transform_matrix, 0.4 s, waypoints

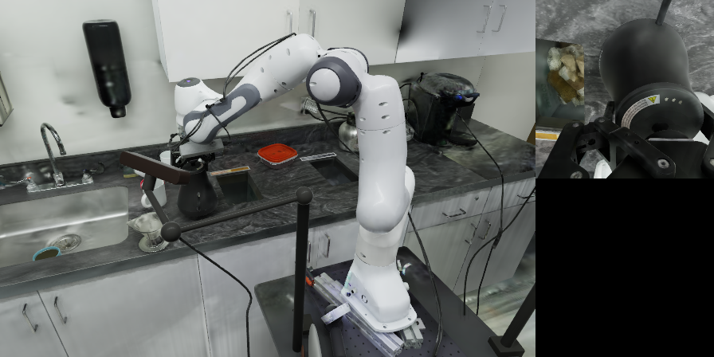R 491 429 159, 20 2 -98, -12 99 0, 86. Camera -610 534 763, 82 -28 -50, -33 -95 0
matrix: -0.972 -0.120 0.202 0.491 -0.117 0.993 0.023 0.429 -0.204 -0.001 -0.979 0.159; gripper: 0.086

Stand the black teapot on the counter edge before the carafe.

matrix: -0.973 -0.116 0.197 0.493 -0.113 0.993 0.027 0.433 -0.199 0.004 -0.980 0.168; gripper: 0.045
